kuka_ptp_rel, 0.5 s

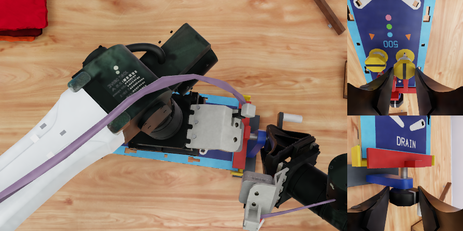R joints 26 53 20 0 -18 -66, 259 -160 112, 59 63 -51, 70 -9 71, 44. L joints -45 111 105 -75 10 52, 270 30 160, -2 -24 -97, -99 14 -1, 32. Camera 148 -1 755, 24 0 -97, 0 -100 0

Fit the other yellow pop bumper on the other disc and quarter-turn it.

R: GRIP(0.0)
L: PTP_REL {A1 0.10, A2 1.51, A3 0.38, A4 -0.38, A5 0.24, A6 0.00}
L: GRIP(0.0)
